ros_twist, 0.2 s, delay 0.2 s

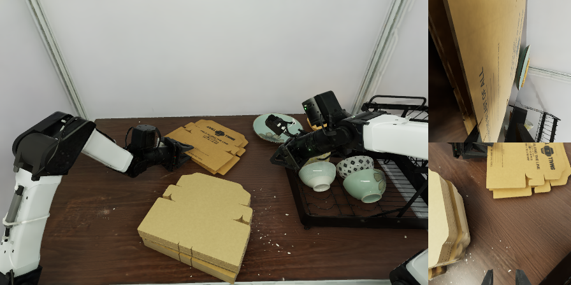R 324 -176 160, 40 55 -73, 76 -65 -8, 22. L 481 84 45, 54 -75 -37, 30 -24 92, 34. Camera -191 -15 654, 76 1 -65, 0 -100 -2

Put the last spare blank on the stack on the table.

right_twist: {linear: {x: 0.000, y: 0.000, z: 0.000}, angular: {x: 0.00, y: 0.00, z: 0.00}}
right_gripper: {position: 0.023}
left_twist: {linear: {x: -0.021, y: 0.017, z: -0.003}, angular: {x: 0.22, y: 0.29, z: 0.00}}
left_gripper: {position: 0.040}
